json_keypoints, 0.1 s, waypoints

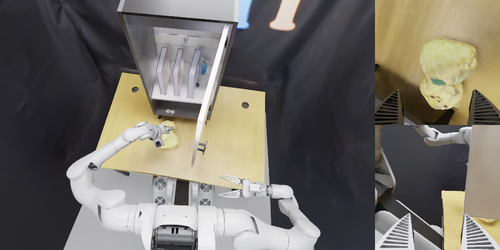R 156 -228 231, 8 98 -20, 100 -8 1, 88. L 491 130 159, 33 -20 -92, -33 89 -31, 119. Camera 51 -27 1420, 37 0 -93, 4 -100 1
{"right": {"points": [146.5, -345.5, 254.8, 102.1, -223.9, 230.9, 210.1, -232.6, 231.7]}, "left": {"points": [451.8, 154.0, 269.9, 468.2, 192.4, 137.6, 513.5, 67.8, 180.4]}}

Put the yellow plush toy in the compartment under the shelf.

{"right": {"points": [145.4, -345.7, 253.4, 100.7, -223.6, 230.4, 210.4, -233.0, 230.5]}, "left": {"points": [451.1, 153.6, 266.7, 468.4, 195.5, 135.5, 510.5, 68.2, 174.7]}}
